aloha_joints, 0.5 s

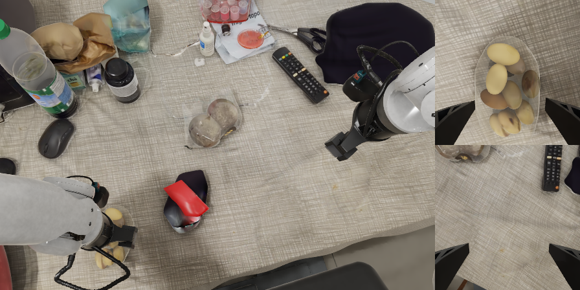R joints -55 5 40 -134 111 59 -29, 293 -281 206, 21 10 -97, 44 -90 0, 88. L joints 157 63 -102 -120 -139 8 21, 255 221 46, -1 0 -100, -39 -92 0, 89. Camera 101 27 879, 33 -9 -94, -26 -96 0
[2.741, 1.099, -1.782, -2.090, -2.428, 0.148, 0.371, 1.00, -0.966, 0.091, 0.696, -2.331, 1.938, 1.037, -0.509, 0.98]

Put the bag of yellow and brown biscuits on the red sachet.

[2.811, 1.111, -1.793, -2.041, -2.416, 0.124, 0.367, 0.99, -0.967, 0.091, 0.696, -2.331, 1.938, 1.037, -0.509, 0.99]
